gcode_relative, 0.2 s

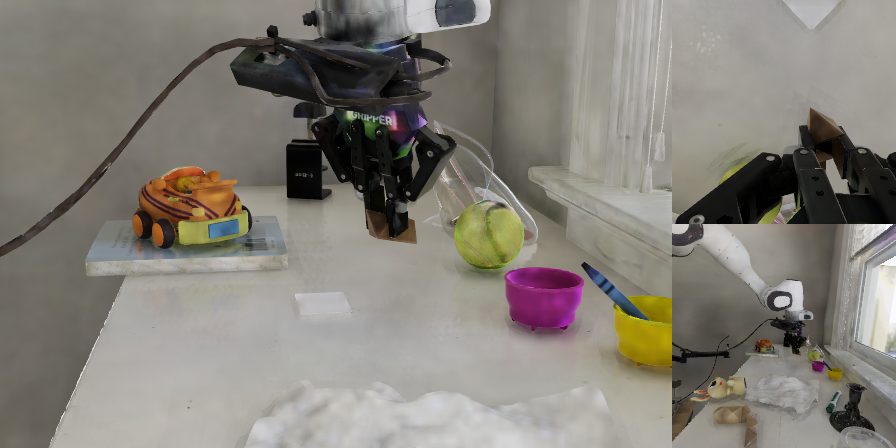R 607 183 54, 20 21 -96, -46 88 10, 20. Camera 274 -458 220, 40 89 -23, 91 -41 0

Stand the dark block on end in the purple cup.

G91 G1 X-4.9 Y-26.4 Z8.9 A-1.6 B4.8 C-5.3 S0.0
